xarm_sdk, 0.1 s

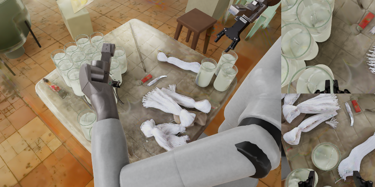R 282 -305 240, 21 55 -81, 94 -34 0, 69. L 517 185 169, 31 -39 -87, -78 -62 0, 5. Camera 66 468 857, 40 -41 -82, -72 -70 0
right.set_servo_cartesian([282.3, -304.9, 240.5, 179.7, -36.0, 70.0])
right.set_gripper_position(832)
left.set_servo_cartesian([517.3, 185.0, 169.4, 179.8, -30.1, -51.6])
left.set_gripper_position(59)

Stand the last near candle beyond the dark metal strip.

right.set_servo_cartesian([282.2, -304.9, 240.6, 179.7, -36.0, 70.0])
right.set_gripper_position(844)
left.set_servo_cartesian([527.1, 245.2, 166.5, 179.8, -30.0, -44.5])
left.set_gripper_position(0)
